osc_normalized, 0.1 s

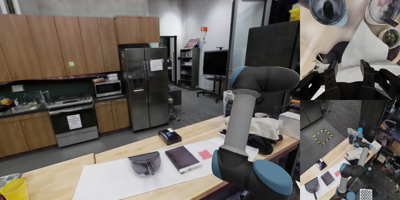R 726 -110 237, 3 6 -100, -15 -99 -7, 46. Camera -549 255 677, 89 34 -30, 34 -94 -6

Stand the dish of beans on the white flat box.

[-0.024, -0.204, 0.008, 0.007, -0.007, -0.168, -0.09]
